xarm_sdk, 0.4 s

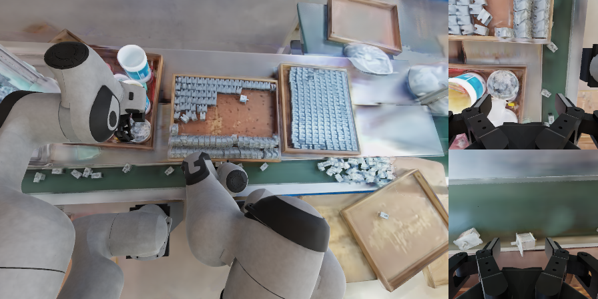R 216 -86 47, 25 5 -97, 1 100 5, 60. L 331 229 315, 0 0 -100, -100 -1 0, 85. Camera 82 0 960, 24 -11 -96, -3 -99 10
right.set_servo_cartesian([216.0, -86.0, 47.0, 177.0, 14.7, 178.6])
right.set_gripper_position(603)
left.set_servo_cartesian([330.8, 229.5, 315.1, 179.8, 0.0, -89.6])
left.set_gripper_position(850)

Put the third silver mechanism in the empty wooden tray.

right.set_servo_cartesian([218.5, -81.6, 41.0, 176.8, 12.6, 178.9])
right.set_gripper_position(601)
